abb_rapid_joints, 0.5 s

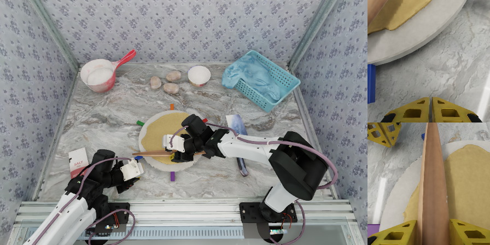R joints 50 94 51 -6 -25 -35, 207 48 76, 5 71 -70, 100 3 9, 27. L joints -21 29 9 -36 24 42, 137 185 28, 35 -55 -75, -91 -40 -13, 0. Camera -113 -3 857, 50 0 -86, 0 -100 -1
T_ROB_R: MoveAbsJ [49.5,94.5,50.6,-6.4,-25.4,-34.9], vmax, fine, tool0;
T_ROB_R: g_MoveTo 27.2;
T_ROB_L: MoveAbsJ [-21.2,28.7,9.1,-35.5,24.1,42.2], vmax, fine, tool0;
T_ROB_L: g_MoveTo 0.0;

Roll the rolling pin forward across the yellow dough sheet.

T_ROB_R: MoveAbsJ [51.9,91.0,46.0,-0.1,-21.4,-31.4], vmax, fine, tool0;
T_ROB_R: g_MoveTo 16.6;
